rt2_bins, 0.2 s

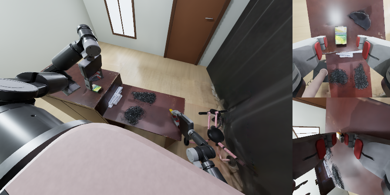R 520 -11 34, 61 52 -60, -46 -38 -80, 32. L 355 653 268, -3 37 -93, 100 6 -1, 106. Base. Head 28 55. Camera 70 39 834, 51 26 -82, 47 -89 0

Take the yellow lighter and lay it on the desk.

0 128 128 128 128 128 128 171 128 128 128 128 128 128 0 128 128 128 128 128
